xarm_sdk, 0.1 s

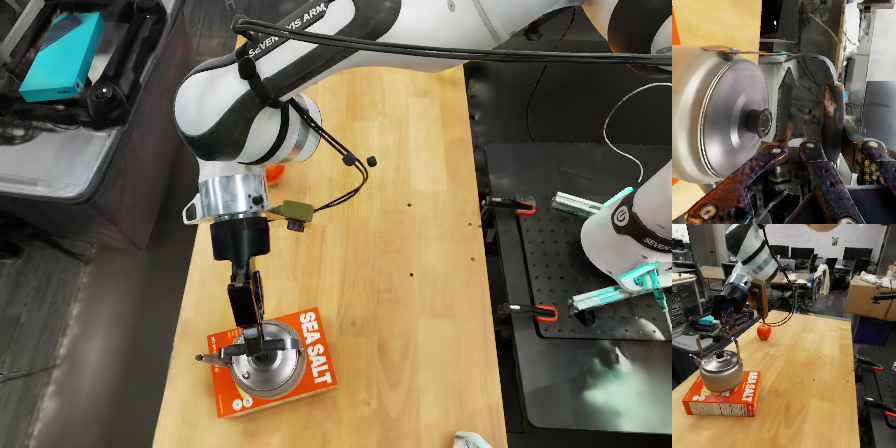R 631 263 236, -21 89 -40, -9 39 91, 18. Camera 517 366 809, 3 -44 -90, -100 -6 0
arm.set_servo_cartesian([630.7, 263.1, 235.5, 113.8, -0.1, -167.0])
arm.set_gripper_position(181)

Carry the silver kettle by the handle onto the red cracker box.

arm.set_servo_cartesian([628.0, 264.6, 223.3, 113.9, 0.1, -167.2])
arm.set_gripper_position(1)
